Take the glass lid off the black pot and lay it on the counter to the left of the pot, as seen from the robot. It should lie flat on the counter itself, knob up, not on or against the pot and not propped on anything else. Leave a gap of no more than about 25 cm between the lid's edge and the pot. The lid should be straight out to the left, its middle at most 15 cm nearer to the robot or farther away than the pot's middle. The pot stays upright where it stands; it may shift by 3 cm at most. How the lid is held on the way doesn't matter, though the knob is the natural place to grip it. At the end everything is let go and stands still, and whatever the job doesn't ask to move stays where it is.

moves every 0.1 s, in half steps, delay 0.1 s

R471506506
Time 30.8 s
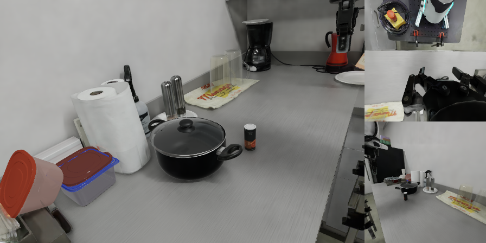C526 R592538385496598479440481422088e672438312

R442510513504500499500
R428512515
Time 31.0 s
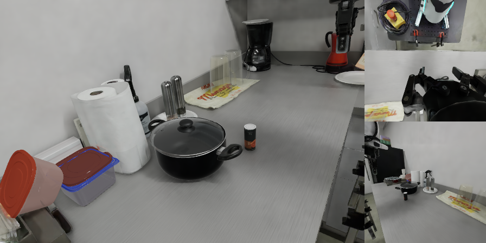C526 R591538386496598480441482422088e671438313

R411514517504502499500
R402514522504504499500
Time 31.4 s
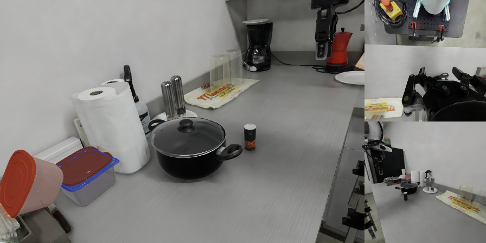C526 R580540387496599484441485421088e664435319

R415514521501504496500
R410514525502504498500
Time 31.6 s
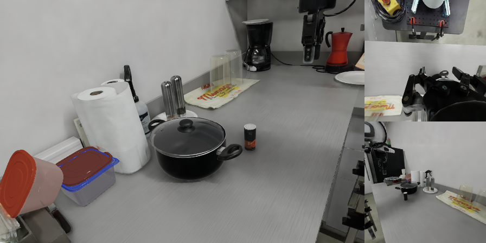C526 R575542389497599485441486421088e660434322

R398514525
R415512519502504498500
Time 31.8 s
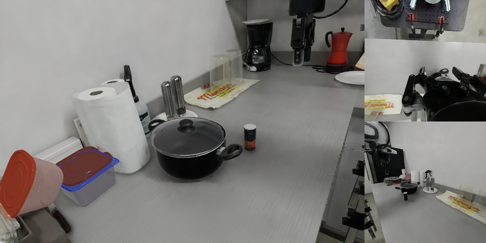C526 R569543390497599486440487421088e655433326

R413516519
R408518523502504498500
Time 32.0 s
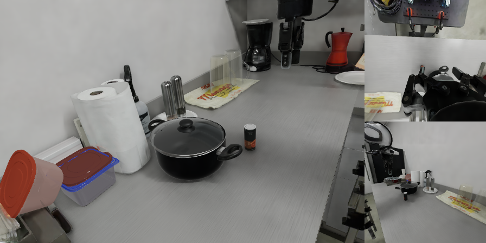C526 R563544391497599487440488421088e650432329

R398520523504504499500
R415516519
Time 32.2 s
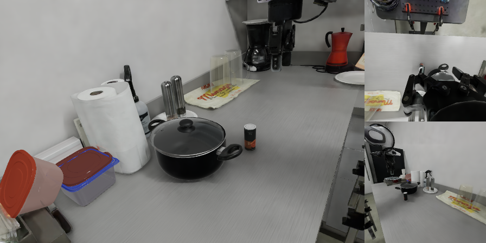C526 R558545393498599488440489421088e646432332

R411520519502504498500
R408522523504504499500
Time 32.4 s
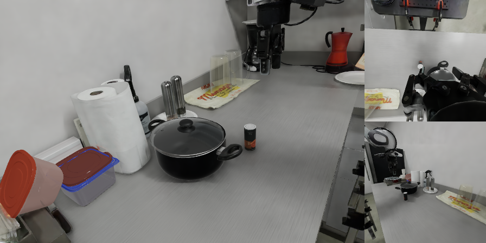C526 R552547394498599490440490421088e641432335

R400524526504504499500
R417520522
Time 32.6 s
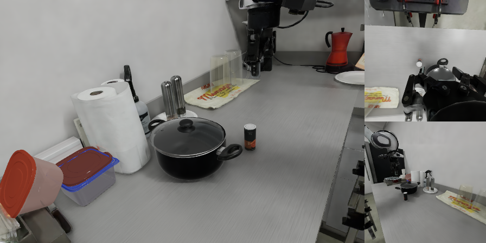C526 R546548395498600491439491421088e636433337

R414524523504504499500
R412526525504504497500
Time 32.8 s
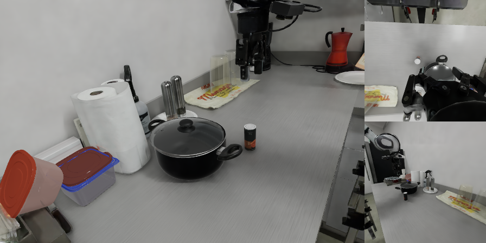C526 R540550396498600491439492421088e631434340

R404528526506502497500
R420524524506502497500
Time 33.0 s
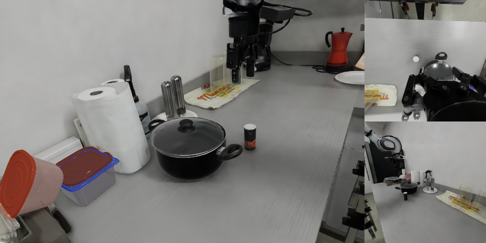C526 R535551397498600492438492422088e627435342

R416528526506502497500
R414530527506502497500
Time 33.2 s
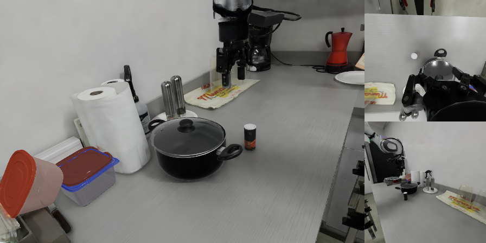C526 R529553398498600493438494422088e622436345

R405532530508502497500
R420528526506502497500
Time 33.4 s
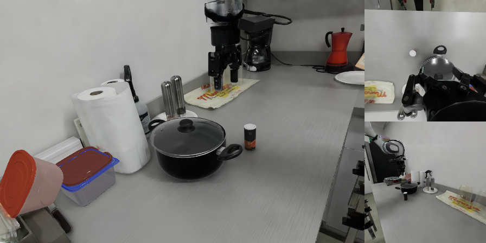C526 R524555399499600494438495422088e617438347

R418532526506502497500
R414536525506502497500
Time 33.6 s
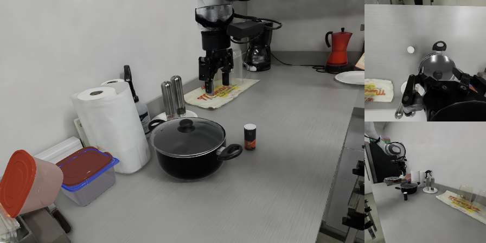C526 R518557401499600496438496422088e613441349

R410538527508502497500
R420534524506502497500
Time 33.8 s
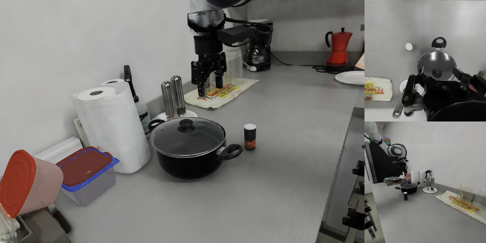C526 R513559402499600497438497422088e608443351

R429536521506502499500
R437532520
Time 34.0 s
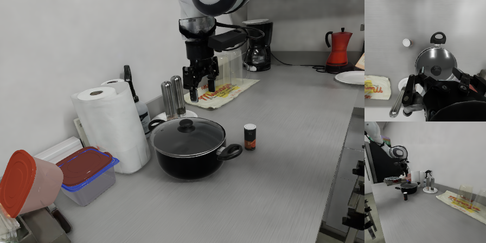C526 R508562403500600498438498422088e604446352

R445528519
R451524518
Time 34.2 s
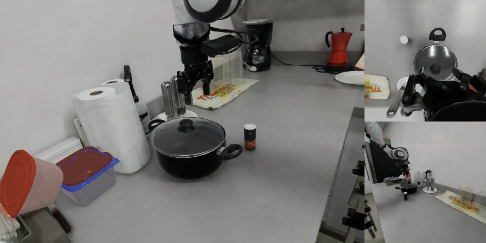C526 R504564404499600498437499422088e601449353

R458520517
R464518514
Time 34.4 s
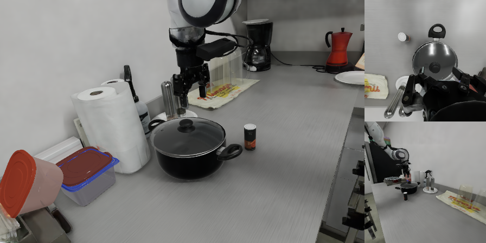C526 R501566404499600499437499422088e598451354

R470514512
R472512511
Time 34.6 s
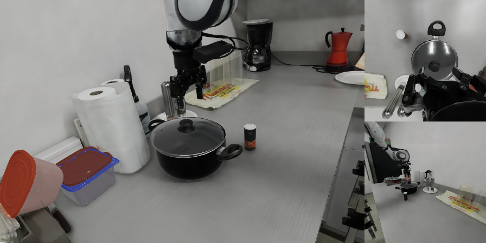C526 R499567405499600499437498422088e597452355

R475512509
R477512507
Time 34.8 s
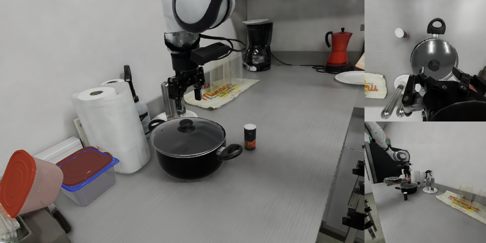C526 R497568406499600499437498422088e595454356

R481510506
R487506504
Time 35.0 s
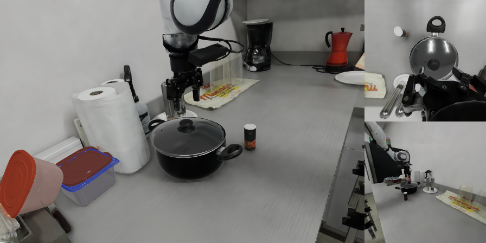C526 R496569406499600499437498422088e594455356

R491504505
R494502503
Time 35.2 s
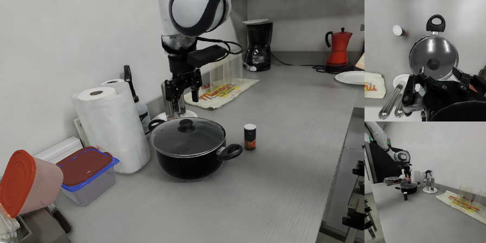C526 R495569406498600499437498422088e594455356

R496500503
R496500501
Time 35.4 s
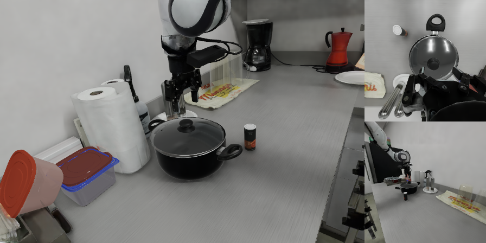C526 R495569406498600499437499422088e594455356

R498500502
hold
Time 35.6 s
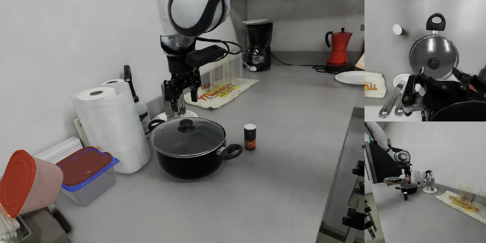C526 R494569407499600500437499422088e593456356

hold
hold
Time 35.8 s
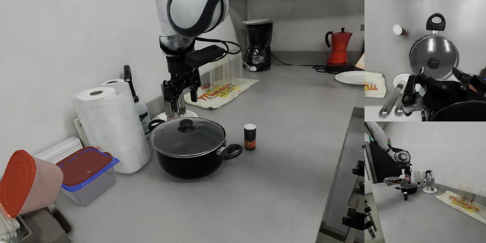C526 R494569407499600500437500422088e593456357

hold
hold
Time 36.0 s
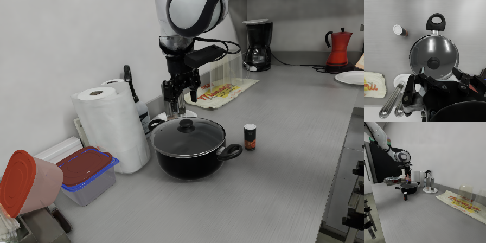C526 R494569407500600500437500422088e593456357

hold
R497524508
R492544515
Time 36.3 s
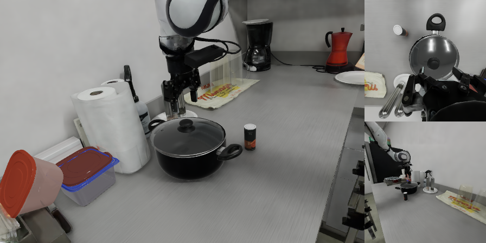C526 R494570407500600500437500422088e593457357

R490548519
R490552519
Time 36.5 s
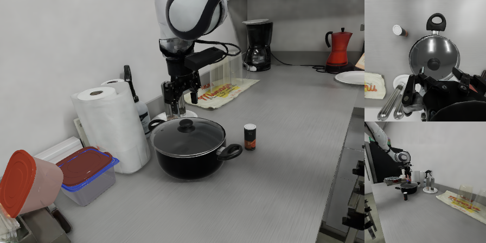C526 R494572407501600499437500422088e592458357

R488548519
R490542517
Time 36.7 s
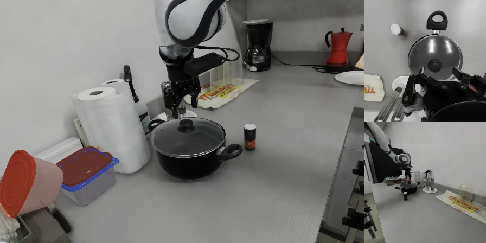C526 R494576407502600499437500423088e590460358

R490536517
R492528515
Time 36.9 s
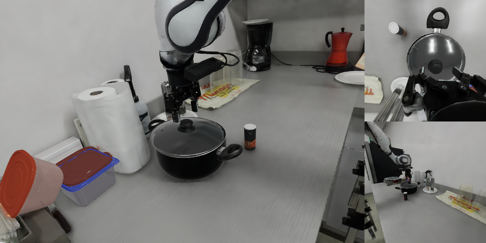C526 R494579407502600499437500423088e589461359

R492524515
R492520515
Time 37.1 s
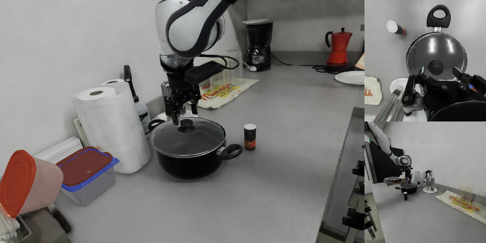C526 R494581408502600499437500423088e588462359

R492520513
R492522513
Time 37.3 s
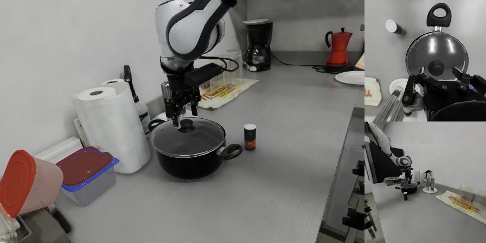C526 R494583408502600499437500423088e587463360

R494516513
R494512513503500504460
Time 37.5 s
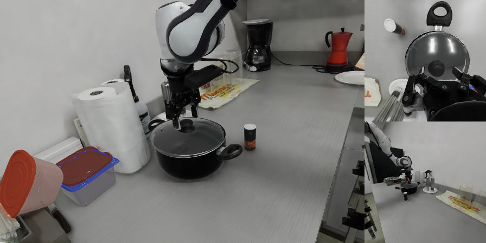C526 R494584408502600499437500423088e587464360

R494506513503500504460
R494502513503500504460
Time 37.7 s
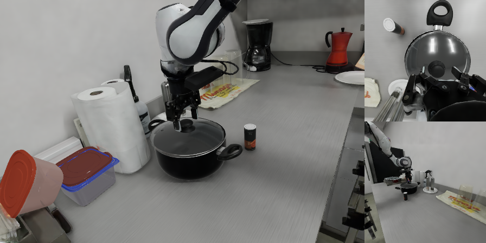C526 R494585408502600499437500423080e587464360

R494502513503500504460
R496502514501500504460
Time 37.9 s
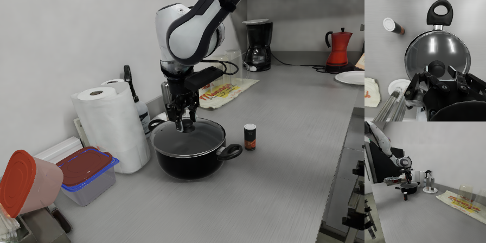C526 R493585408502600499437500423062e587464360

R497502510501500504460
R497502506502500502460
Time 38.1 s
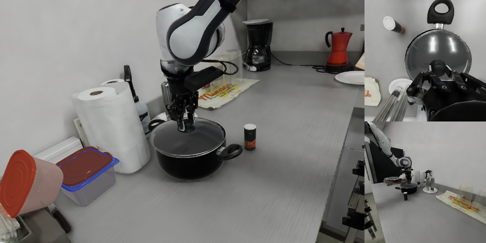C526 R493585409501600500437501423047e587464360

R498502504500500502460
R498502504500500502460
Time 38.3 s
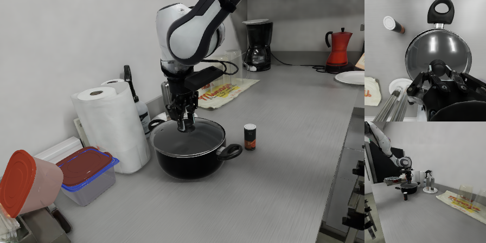C526 R493585409501600500436501423047e587464360

R498502504500500502460
R498502504
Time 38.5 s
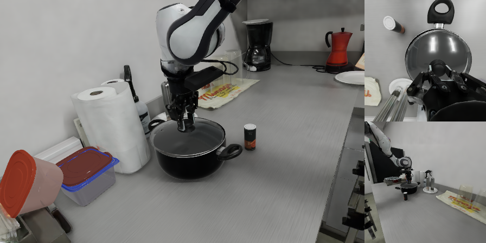C526 R493585409501600500436501423047e587464360

hold
hold
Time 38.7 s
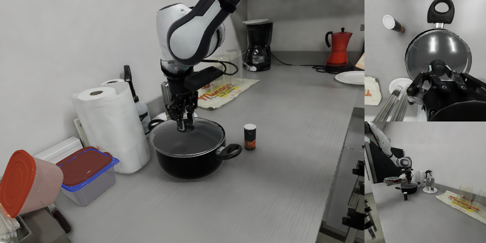C526 R493585409501600500436500423047e587464360

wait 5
R502482500
R502462500
R502430500
R502398498
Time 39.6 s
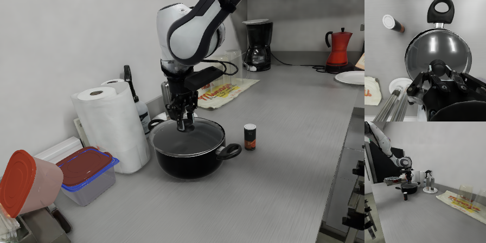C526 R493585410500600500436500423047e587464360

R502400496
R507412489
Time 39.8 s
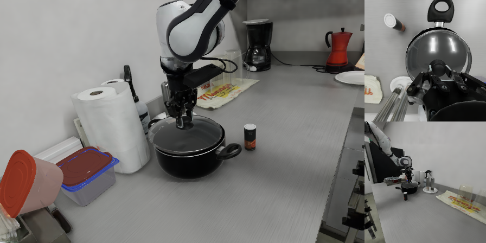C526 R492582411499600501436500423047e587464360

R510434483
R511452479
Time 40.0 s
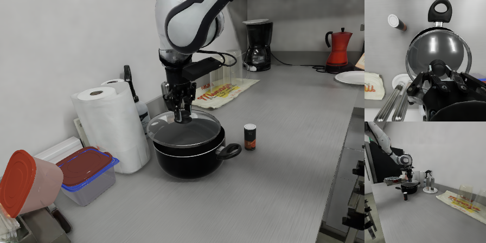C526 R491578412499600501436500423047e588462360

R511460479
R511460479
